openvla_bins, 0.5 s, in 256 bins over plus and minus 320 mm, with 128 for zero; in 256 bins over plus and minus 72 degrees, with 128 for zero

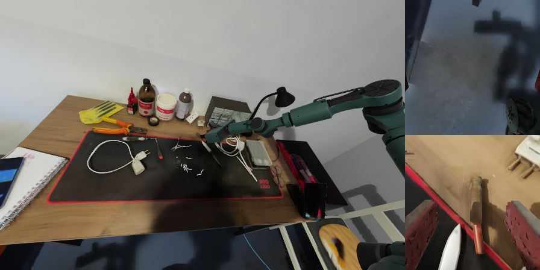R 17 -6 713, -66 12 74, 63 -45 63, 44. L -621 618 449, -37 39 84, 88 -14 45, 86. Base. Head -28 52. Camera 558, 27 -64 -72

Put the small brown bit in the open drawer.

124 128 135 128 128 127 89 128 128 128 128 128 128 255 128 128 128 128 128
